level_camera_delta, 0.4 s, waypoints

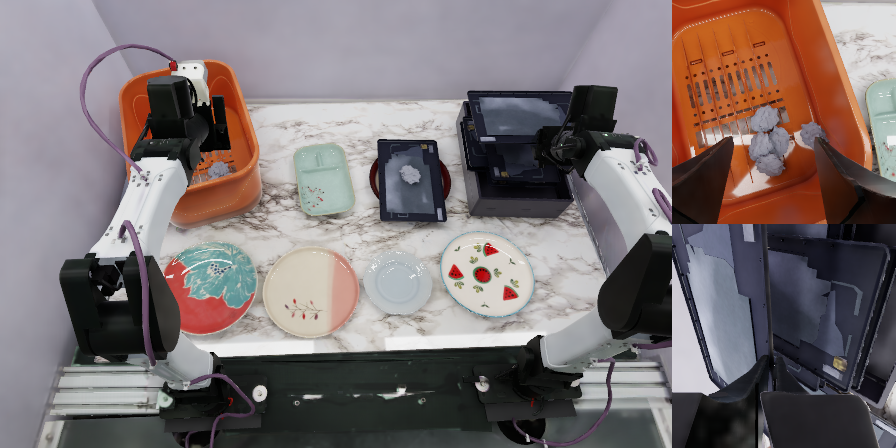R 432 657 564, 31 70 64, 0 67 -74, 6. L -262 624 568, -5 50 86, 100 0 6, 66. Camera 851, 0 87 49, 100 0 0

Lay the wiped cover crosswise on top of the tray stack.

R507508499498504499494 L500500500500500500499
